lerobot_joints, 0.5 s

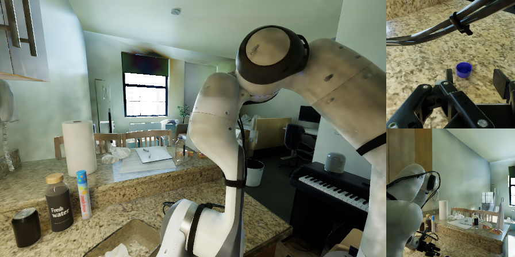R joints 24 45 24 -129 -89 97 -6, 416 155 60, 60 -70 -38, -76 -65 0, 56. Camera -10 465 540, 85 -49 -19, -49 -87 3
{"j1.pos": 24.0, "j2.pos": 45.3, "j3.pos": 23.9, "j4.pos": -129.4, "j5.pos": -89.1, "j6.pos": 97.0, "j7.pos": -5.7, "grip.pos": 63}

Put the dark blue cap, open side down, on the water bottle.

{"j1.pos": 22.9, "j2.pos": 47.7, "j3.pos": 19.5, "j4.pos": -127.7, "j5.pos": -93.6, "j6.pos": 100.1, "j7.pos": -5.5, "grip.pos": 63}
